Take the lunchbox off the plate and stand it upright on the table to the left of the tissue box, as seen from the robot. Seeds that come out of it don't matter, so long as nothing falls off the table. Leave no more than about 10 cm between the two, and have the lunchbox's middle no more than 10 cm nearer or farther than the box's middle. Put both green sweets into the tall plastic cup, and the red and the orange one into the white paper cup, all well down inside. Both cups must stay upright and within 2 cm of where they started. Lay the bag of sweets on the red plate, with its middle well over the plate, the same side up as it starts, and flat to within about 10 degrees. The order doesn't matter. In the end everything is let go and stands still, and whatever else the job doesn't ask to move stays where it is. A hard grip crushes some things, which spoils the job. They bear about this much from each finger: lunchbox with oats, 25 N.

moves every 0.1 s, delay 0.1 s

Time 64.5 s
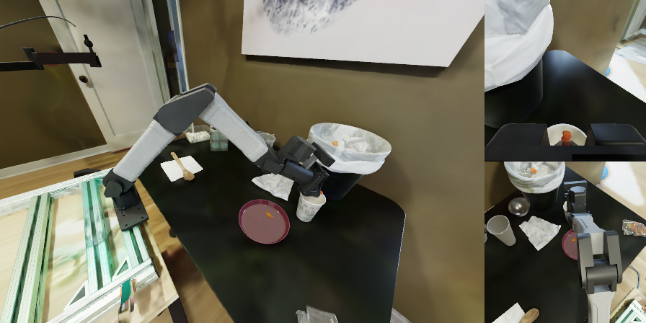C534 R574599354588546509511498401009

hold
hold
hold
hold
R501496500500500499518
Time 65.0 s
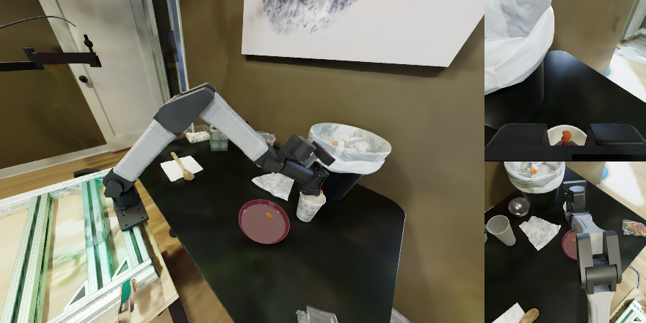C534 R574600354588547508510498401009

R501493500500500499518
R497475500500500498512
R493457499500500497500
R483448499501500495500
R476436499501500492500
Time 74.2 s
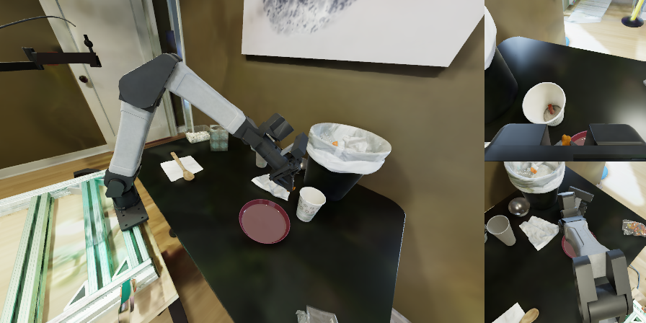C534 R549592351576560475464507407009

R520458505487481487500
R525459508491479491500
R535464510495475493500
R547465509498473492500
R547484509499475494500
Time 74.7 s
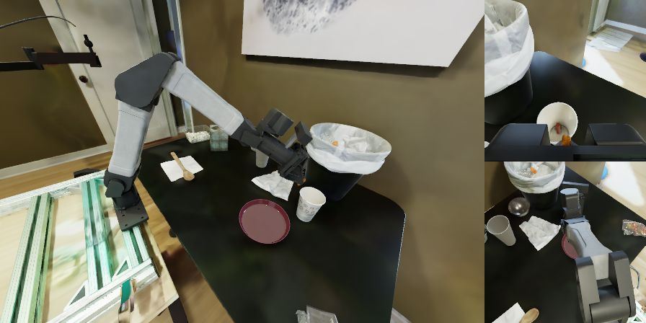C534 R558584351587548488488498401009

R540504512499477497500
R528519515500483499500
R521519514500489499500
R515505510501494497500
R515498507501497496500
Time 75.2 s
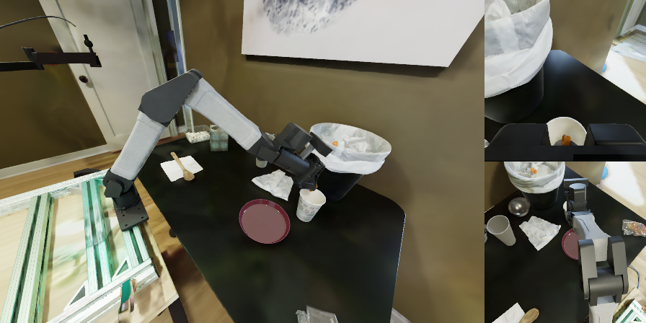C534 R568594353586550506508498400009

R516494505501498495500
R516497504501499495500
R514500504500499496500
R512499503500499497500
R512496503501499497500
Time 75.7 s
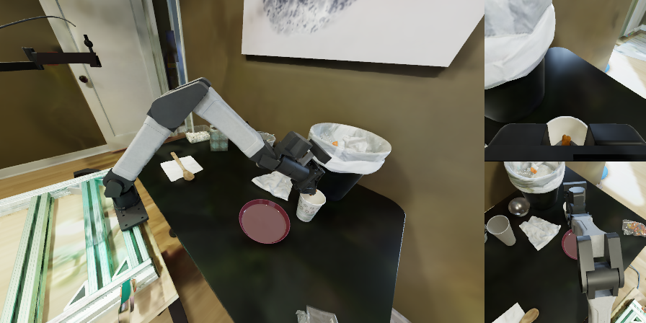C534 R569599354587550508510498401009

R513492503501499496500
R514490503501499495500
R514491502501500495500
R513491502501500496500
R512490502501500496500
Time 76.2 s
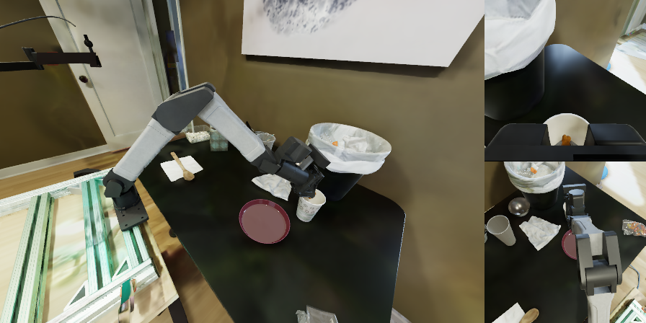C534 R570603354586550508511498401009

R512486502501500496500
R512484502501500496500
R512484502501500496500
R511485502501500496500
R507489502500500497500
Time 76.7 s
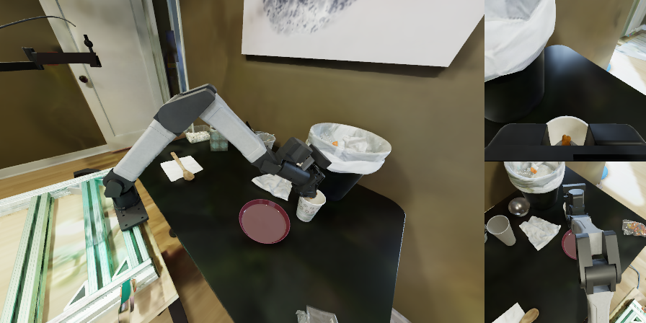C534 R572602354587548508510498401009

R504494501
R502497501
R501498501
hold
hold
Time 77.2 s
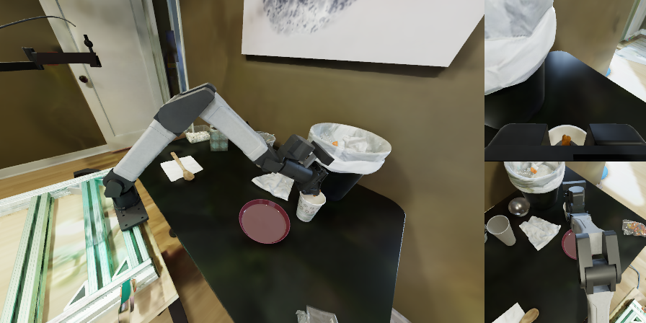C534 R574600354588546508510498401009

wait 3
R500497500500500500518
R500493500500500499518
R494471500501500498511
R487449500501500496500
R477442495501501496500
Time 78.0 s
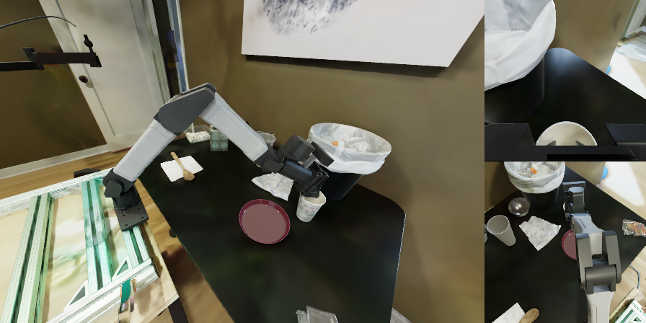C534 R572601354587549508511498401025

R471437492501501494500
R471454480501504497500
R471478468502506502500
R472496458502508505500
R472501455502508506500
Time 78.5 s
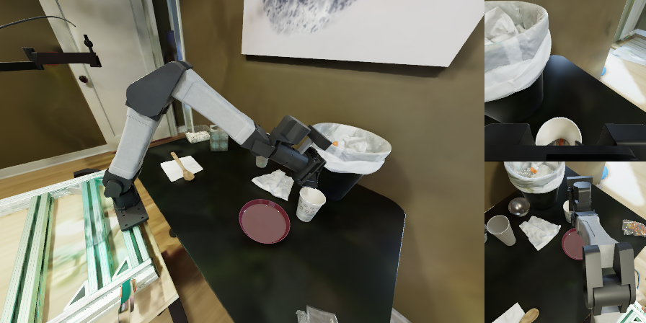C534 R563587348587549505507498400025

R474496459502508505500
R476488463503507503500
R477484463503507502500
R476485463503507502500
R476488462503507502500
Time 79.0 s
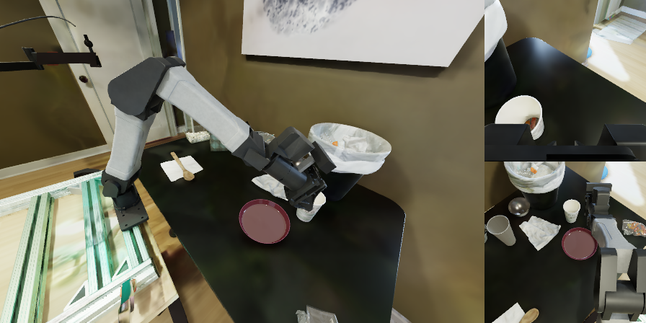C534 R555591330581559496495499400025

R475490463503507503500
R476489463503507503500
R477487463502506502500
R481485463502507501500
R483484462501507501500
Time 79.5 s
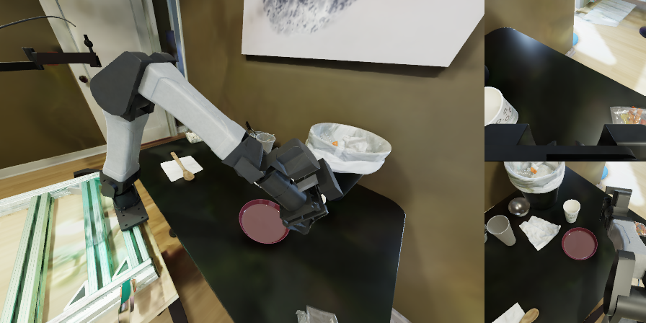C534 R547594313574566489484502401025

R486486461500507502500
R490485460500507501500
R494490459500507501494
R494502460500507502494
R493515461501506504500
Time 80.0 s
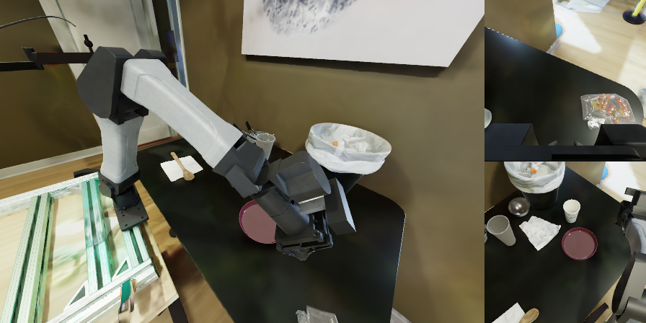C534 R541593297568571481472502404019

R494525465501506507496
R498528466501506507493
R503525470501505505500
R504522474500505504500
R502513482499504502495
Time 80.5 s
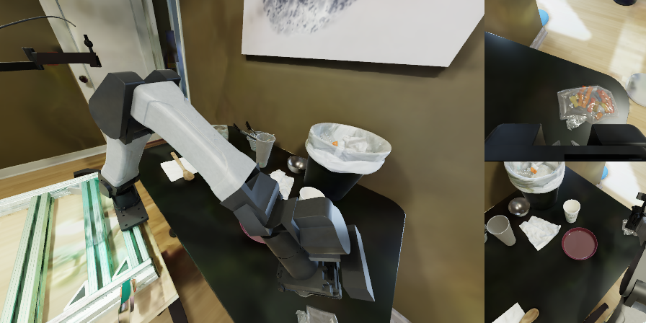C534 R540604284559578479464502407014

R502510484499504502487
R502509484499504502491
R502509482499505502500
R500510484499505502500
R499509486500504502500
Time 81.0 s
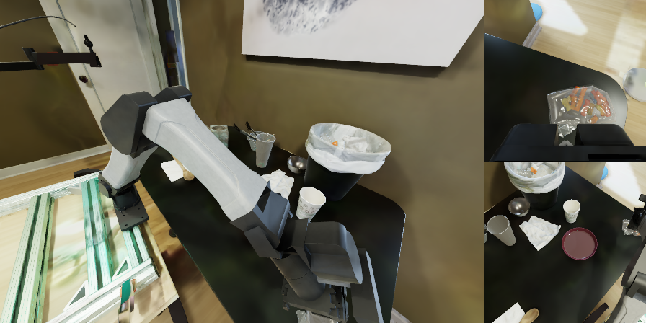C534 R541610279556580477461501408000

R499507488500504502500
R500505488499504501500
R500505488499504501500
R500505488499504501500
R499505489500504501500
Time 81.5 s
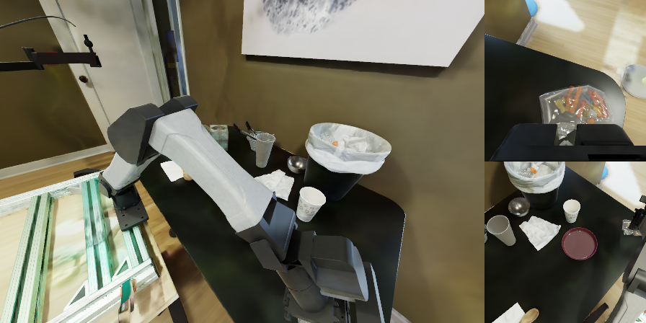C534 R542613276553581476459500409000

R498503491500503500500
R498501493500503500500
R498499494
R499499495
R499499495
R499499495
R499500496
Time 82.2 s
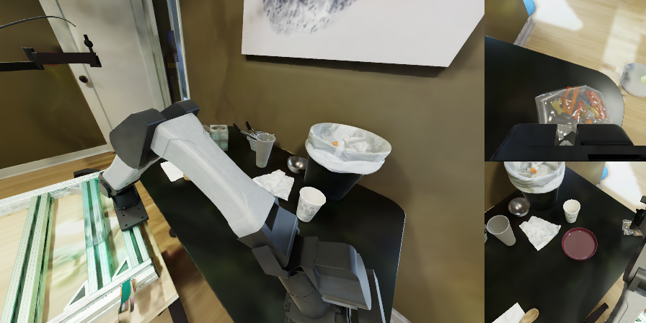C534 R542614275552582476458500409000

R498500497
R499501498
hold
hold
hold
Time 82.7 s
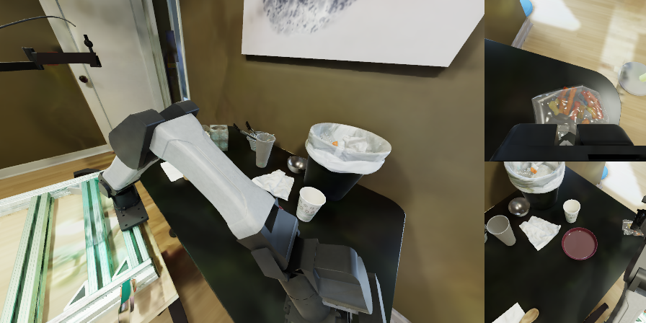C534 R542614274552582474456500410000

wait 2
R510503493499500499500
R519506485499501498500
R524514479
R523520478500502500500
R516523484
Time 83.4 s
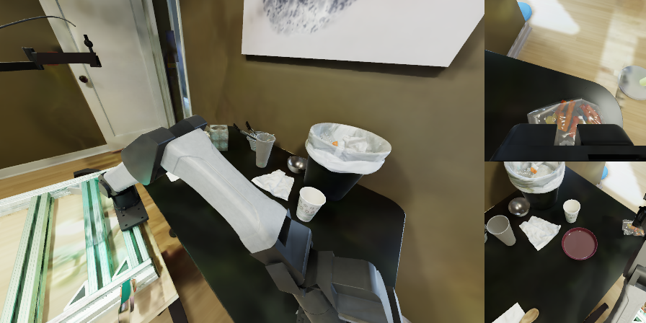C534 R548617269553581473455500411000

R510522491
R501517499501501501500
R497511504501502501500
R489503512502505502500
R481501520503508504500
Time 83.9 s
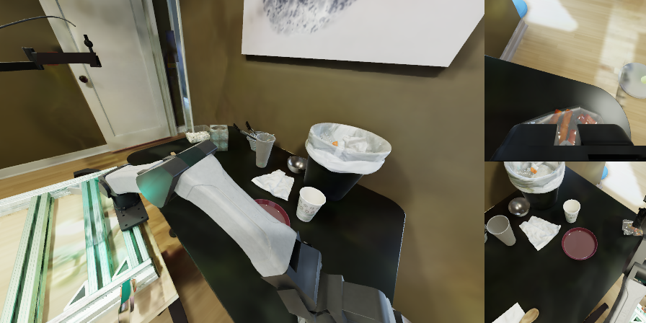C534 R551624266551581473453500412000

R471500528505510507500
R469500532506512508500
R470500535507512508500
R469501537507511508500
R469501538507511507500
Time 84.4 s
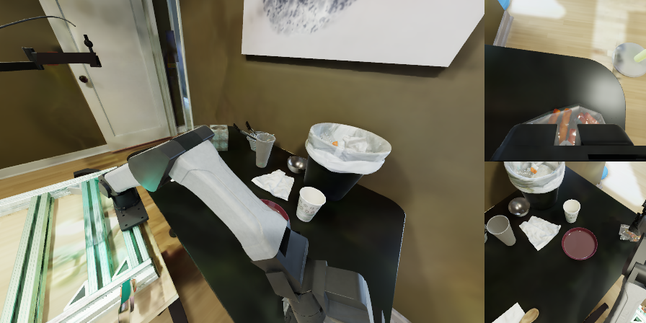C534 R541625272541586470441500419000

R468502538507512507500
R468502538507512508500
R468502538508512508500
R470500536507512507514
R471498534507512506505
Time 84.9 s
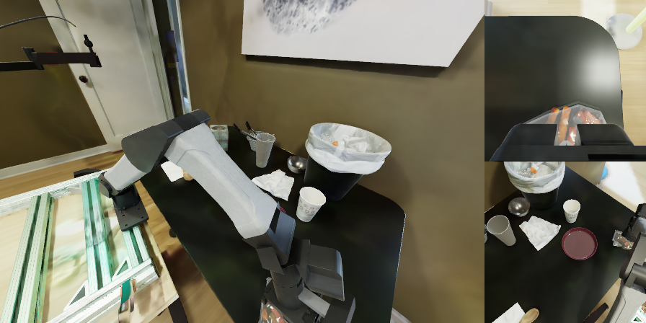C534 R530626284526592472428499431001

R481491526507516503507
R488487519508519502500
R495483512507523500511
R503477507506524497505
R510475503504526495509
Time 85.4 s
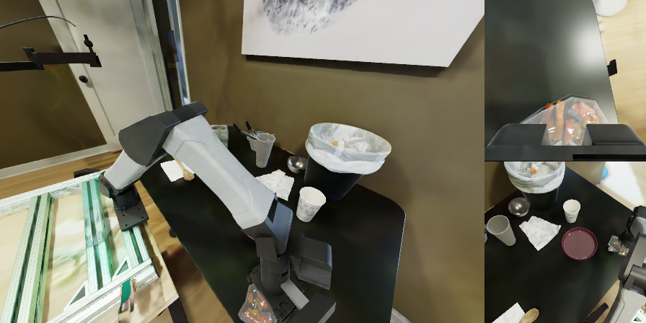C534 R522625290512596477415498448011

R510476503504526495506
R509481505504526496510
R508485505505527497505
R509488506505527497513
R510493508505527497509
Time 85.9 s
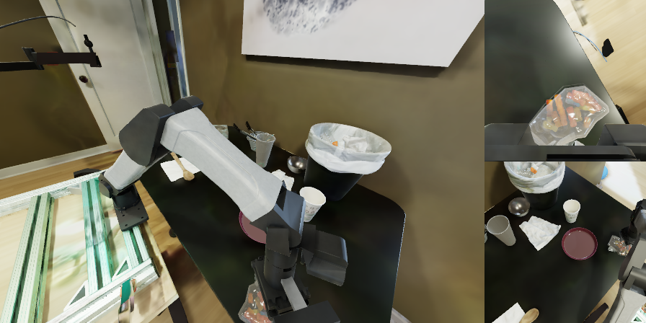C534 R525617292506598479403501478027

R509497511506527498515
R510499513506527498508
R512500516507527498515
R514500518507527498508
R514501519507525497516
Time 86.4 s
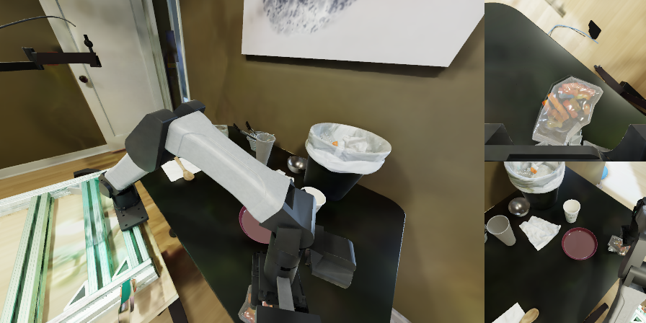C534 R527615293497599484401500516055

R515501520506522497509
R513501520506519498505
R512501518506517498508
R511500517506516498510
R510500517506515498505
